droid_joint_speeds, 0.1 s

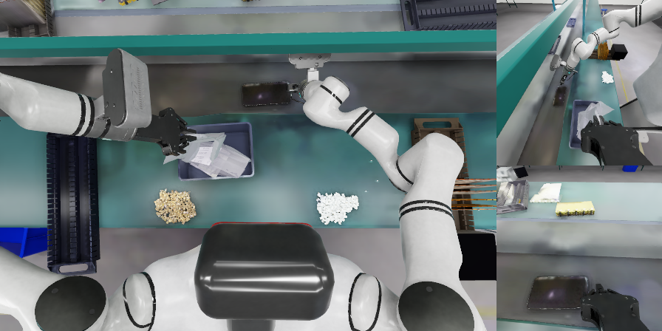R joints 55 100 -126 -63 -143 -62 227, 505 -149 40, 47 2 -88, 6 -100 1, 0. L joints -44 -47 99 105 60 81 -149, 281 127 311, 6 -53 -85, -99 -13 1, 8. Camera 155 -5 822, 12 2 -99, 0 -100 -2

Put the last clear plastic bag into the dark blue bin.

[-0.03, -0.03, 0.00, -0.08, 0.00, 0.00, -0.02, 1.00, 0.05, -0.36, 0.13, 0.02, 0.32, -0.05, 0.02, 1.00]
